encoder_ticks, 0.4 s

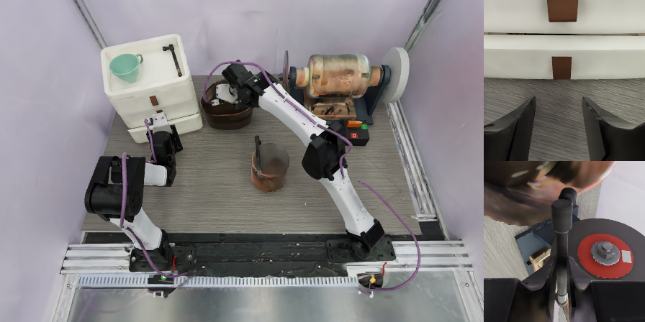R joints 39 140 142 -61 27 -53, 496 -31 166, 65 -6 -76, 75 -7 65, 11. L joints -5 97 30 47 -18 -6, 415 314 60, 92 22 -33, 23 -97 0, 46. Camera -175 30 909, 49 2 -87, -4 -100 -4
2497,3636,3669,1353,2358,1440,11,1989,3151,2384,2586,1842,1983,46

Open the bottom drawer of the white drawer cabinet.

2497,3636,3669,1353,2358,1440,0,1989,3151,2384,2587,1842,1983,46
